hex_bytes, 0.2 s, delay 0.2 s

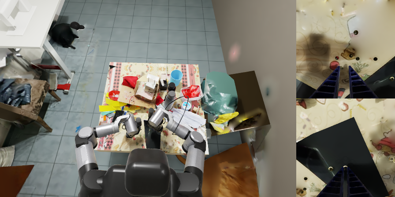R 59 1241 293, 0 100 -1, 85 0 -53, 8. L -96 1242 257, 0 100 0, 73 0 69, 19. Camera 1274, 1 91 42, 100 -1 0

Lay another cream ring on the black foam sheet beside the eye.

7E57C38277FF7F9844F298147CB825800800800D13
